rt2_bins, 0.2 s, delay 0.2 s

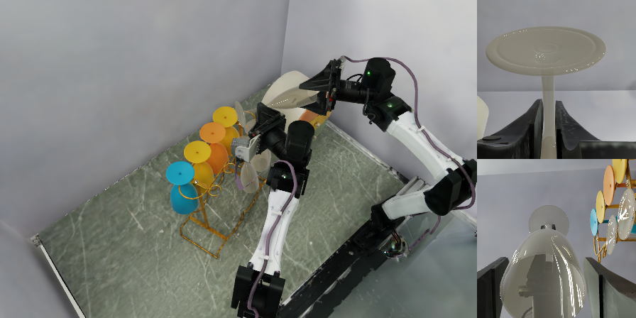R 348 -214 451, 80 60 -1, -2 1 -100, 60. L 382 -84 454, 100 -2 -2, 2 -2 100, 9. Camera -65 369 1153, 43 -37 -82, -65 -76 0

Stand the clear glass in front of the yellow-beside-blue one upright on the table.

0 128 128 128 128 128 128 145 129 128 126 129 129 128 143
